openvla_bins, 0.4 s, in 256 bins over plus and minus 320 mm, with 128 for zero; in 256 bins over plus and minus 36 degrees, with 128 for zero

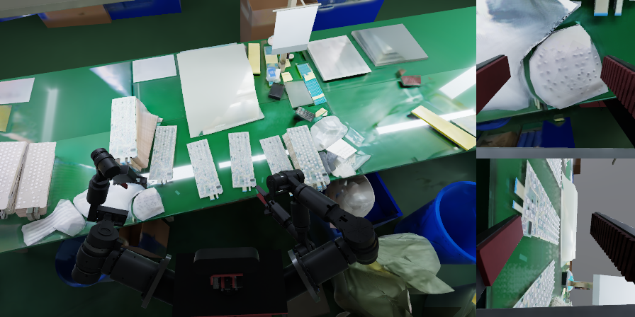R 101 165 1310, -57 -61 55, -12 -60 -79, 69. L -497 140 1272, 2 42 90, 100 -2 -2, 86. Camera 1312, -1 -45 -89

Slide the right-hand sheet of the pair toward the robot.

125 121 135 119 135 123 152 128 128 128 128 128 128 255
